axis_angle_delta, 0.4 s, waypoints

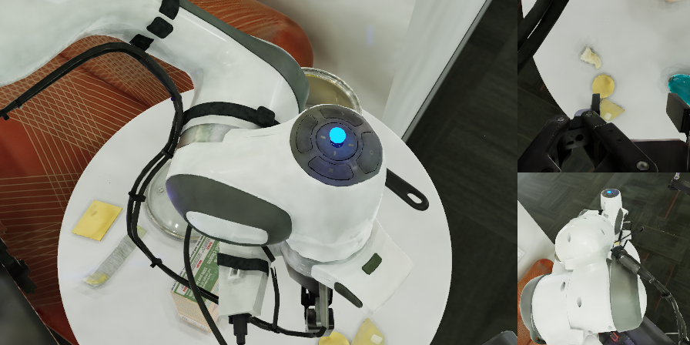R 474 -488 152, 3 1 -100, 65 76 2, 66. Camera 253 -644 875, 34 39 -86, 75 -66 0

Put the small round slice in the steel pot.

position: 1.3 -4.0 -5.9; rotation: -0.02 0.20 -0.98 8.3; gripper: 6.6
